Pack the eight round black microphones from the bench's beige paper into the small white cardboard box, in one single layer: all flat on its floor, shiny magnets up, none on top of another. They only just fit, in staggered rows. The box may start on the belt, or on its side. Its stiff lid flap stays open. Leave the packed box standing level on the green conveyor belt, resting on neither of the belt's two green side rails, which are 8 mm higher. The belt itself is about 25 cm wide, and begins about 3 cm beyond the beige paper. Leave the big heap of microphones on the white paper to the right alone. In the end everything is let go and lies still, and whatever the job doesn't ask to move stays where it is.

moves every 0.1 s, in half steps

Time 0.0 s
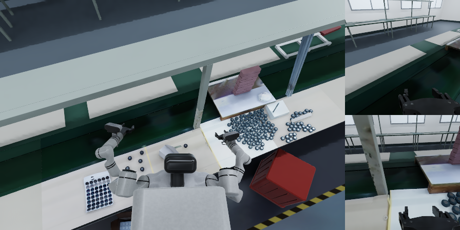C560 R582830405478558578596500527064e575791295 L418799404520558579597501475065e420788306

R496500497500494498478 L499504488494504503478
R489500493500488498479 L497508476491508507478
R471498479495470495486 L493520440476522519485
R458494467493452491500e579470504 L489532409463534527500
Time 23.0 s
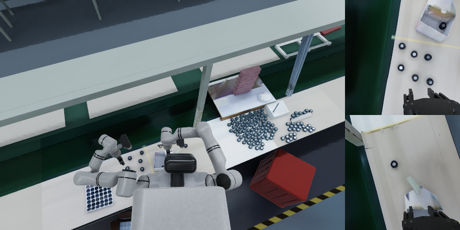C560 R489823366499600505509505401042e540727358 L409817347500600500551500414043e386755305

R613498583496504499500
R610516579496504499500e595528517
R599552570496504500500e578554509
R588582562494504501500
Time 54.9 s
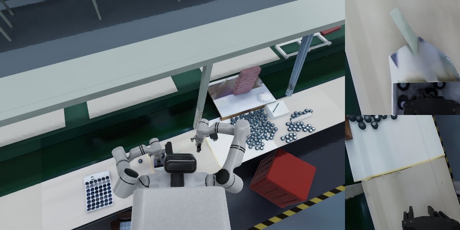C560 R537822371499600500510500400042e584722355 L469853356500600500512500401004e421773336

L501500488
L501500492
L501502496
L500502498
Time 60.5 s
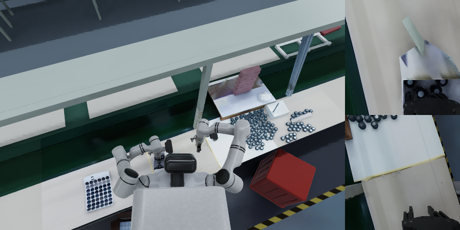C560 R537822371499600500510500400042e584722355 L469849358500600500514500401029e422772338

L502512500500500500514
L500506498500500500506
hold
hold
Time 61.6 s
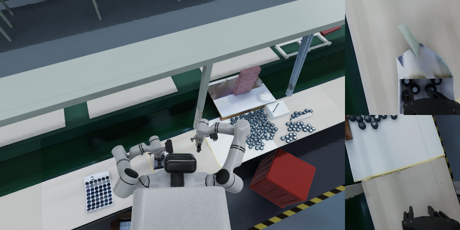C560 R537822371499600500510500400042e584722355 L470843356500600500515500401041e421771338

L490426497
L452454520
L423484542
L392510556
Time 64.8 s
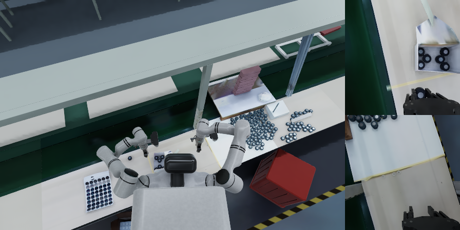C560 R537822371499600500510500400042e584722355 L449834364500600500516500401030e407762336

L595488434
L582496444
L567498455
L541498475
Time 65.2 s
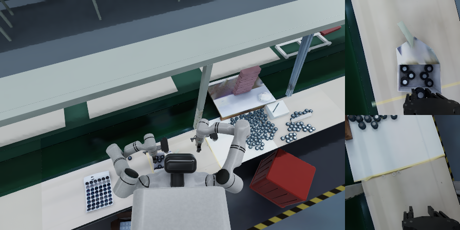C560 R537822371499600500510500400042e584722355 L464833354500600500515500401030e416767340

L526498485
L507500495
hold
hold
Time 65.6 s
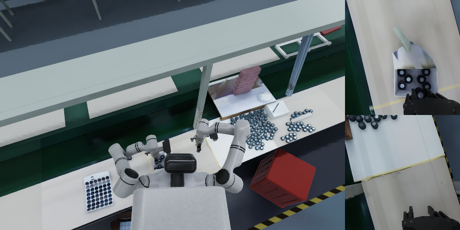C560 R537822371499600500510500400042e584722355 L466833353500600500514500401030e419768340

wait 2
L498520500
L496540499
L494552497
L492556499
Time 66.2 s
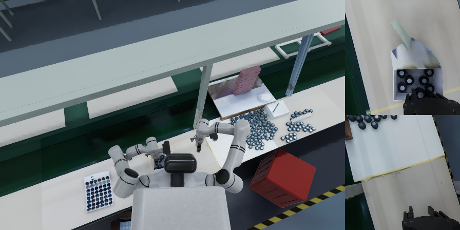C560 R537822371499600500510500400042e584722355 L465841352499600500513500401030e417770337

L492550499
L494544497
L496532497
L498522498
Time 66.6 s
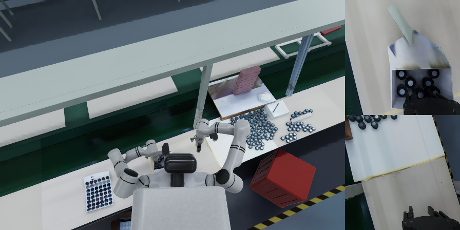C560 R537822371499600500510500400042e584722355 L464849352500600500514500401030e416773333

L500512500500498498514
L500506500500498498505
hold
hold
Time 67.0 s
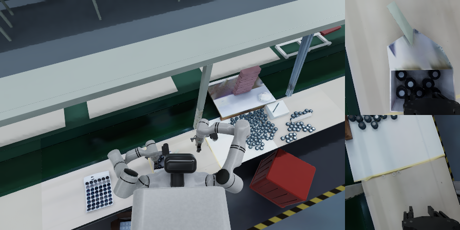C560 R537822371499600500510500400042e584722355 L464850352500600500514500401036e416773333

hold
hold
L504472503500500500507
L513442504500500500507
L509426507500502500506
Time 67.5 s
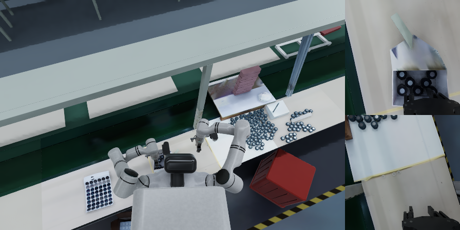C560 R537822371499600500510500400042e584722355 L466843352501600500515500401041e416771335

L497426504
L453460512
L419492516
L382514521
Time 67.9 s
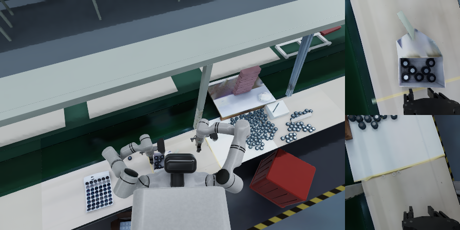C560 R537822371499600500510500400042e584722355 L455836355501600500512500401042e409766334

L372524524
L360530523
L364528521
L373526520
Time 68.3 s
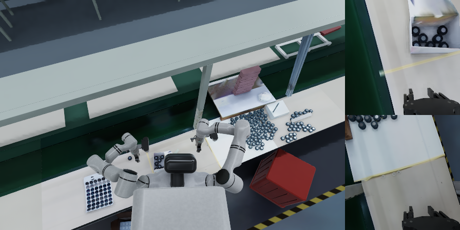C560 R537822371499600500510500400042e584722355 L429842361500600500512500401042e395761322

L383526518
L417520514
L449512508
L482504504
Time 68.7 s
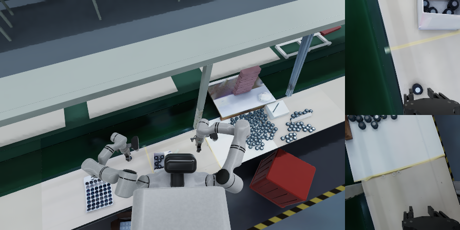C560 R537822371499600500510500400042e584722355 L414846363500600500514500401042e391758317

L494500501
hold
hold
L502520500
L500540500
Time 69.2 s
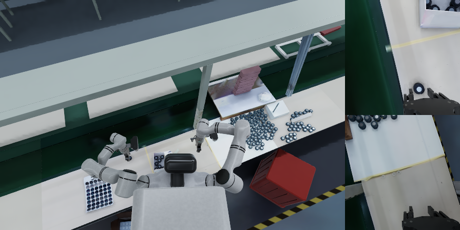C560 R537822371499600500510500400042e584722355 L413848363500600500514500401042e391759316

L501540496
L504528500
L502516500500500500481
L500508498500500500481
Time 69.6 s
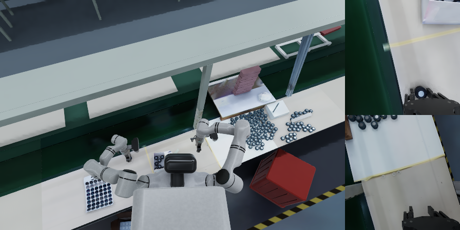C560 R537822371499600500510500400042e584722355 L413853363500600500514500401034e392761316

L500502498500500500487
L500502498500500500494
L500502498500500500494
L500502498500500500494
L510480497500500500504
L519458494
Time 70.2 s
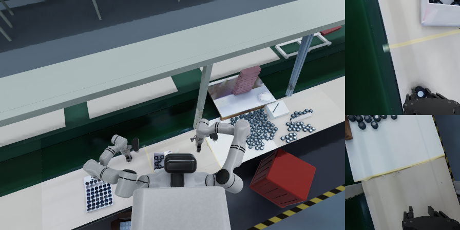C560 R537822371499600500510500400042e584722355 L415850363500600500515500401030e392761316

L561446486
L596446478
L624454475
L628462472
